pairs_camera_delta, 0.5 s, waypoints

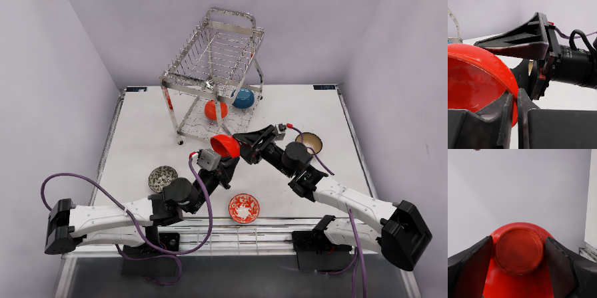R 42 -25 774, -74 -58 35, 1 51 86, 55. L 31 28 720, 62 -74 27, 75 44 -50, 6. Camera 949, -3 -52 -86

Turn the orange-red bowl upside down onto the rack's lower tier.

R: position x=-1 y=+1 z=-1 rotation rx=-0.1 ry=-0.5 rz=-0.4 grip=-12 | L: position x=+1 y=+1 z=+2 rotation rx=-0.1 ry=-0.6 rz=+0.7 grip=-6
